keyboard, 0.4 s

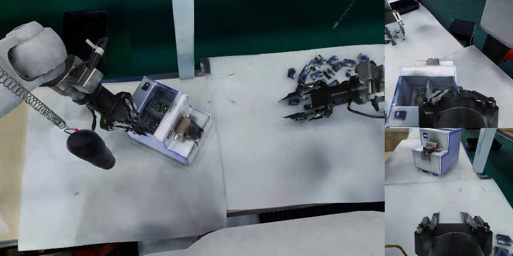R 237 835 300, -76 65 -2, -2 1 100, 45. L -102 755 209, 57 77 -30, -45 0 -89, 5. Camera 879, 0 96 29, 100 0 0

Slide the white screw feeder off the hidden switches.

R> a8 s5 L> a2 r1 w1 k1 x5
